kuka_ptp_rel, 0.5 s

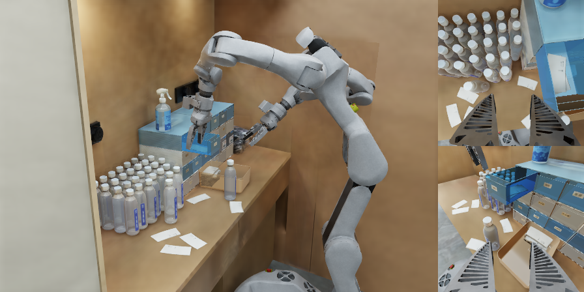R joints -117 -5 44 -151 11 -29 52, 260 -302 262, 67 36 -65, 48 -88 0, 77. L joints -64 22 120 -103 -163 30 50, 483 -37 330, 23 -12 -97, -42 -91 1, 75. Camera 124 1776 991, 13 -93 -34, -99 -14 0

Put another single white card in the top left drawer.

R: GRIP(76.3)
L: PTP_REL {A1 -0.11, A2 9.06, A3 7.59, A4 -11.53, A5 7.73, A6 -9.91, A7 -1.44}
L: GRIP(76.2)
